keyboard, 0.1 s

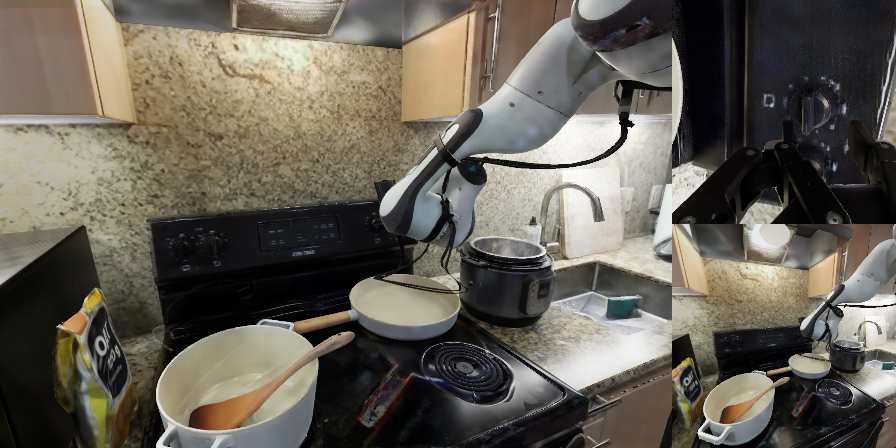R 141 225 895, -33 48 81, -23 -87 43, 44. Camera 464, -1 26 97, 100 3 0

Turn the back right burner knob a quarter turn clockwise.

> d1 r2 s2
